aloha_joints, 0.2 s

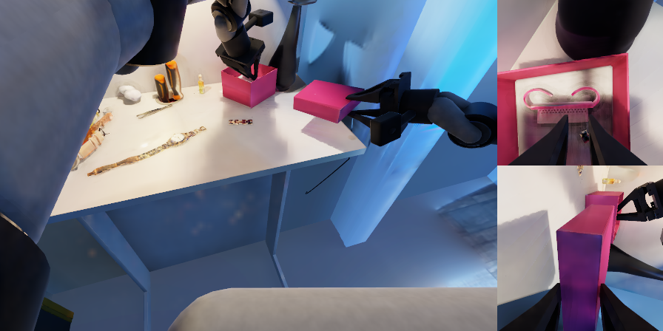R joints -33 92 -37 -132 -18 -18 -2, 495 -150 80, 62 70 -36, 24 27 93, 32. L joints -94 3 -87 -31 80 46 -36, 664 52 64, 36 -33 -88, -66 -75 1, 17. Torso joints 707. Base. Camera 64 62 348, 70 0 -72, 0 -100 0
[-1.634, 0.058, -1.516, -0.538, 1.391, 0.800, -0.631, 0.19, -0.577, 1.613, -0.648, -2.306, -0.323, -0.311, -0.040, 0.35, 0.707, 0.000, 0.000, 0.000]

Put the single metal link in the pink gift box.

[-1.645, 0.069, -1.518, -0.549, 1.390, 0.801, -0.630, 0.20, -0.577, 1.613, -0.648, -2.306, -0.323, -0.311, -0.040, 0.33, 0.707, 0.000, 0.000, 0.000]
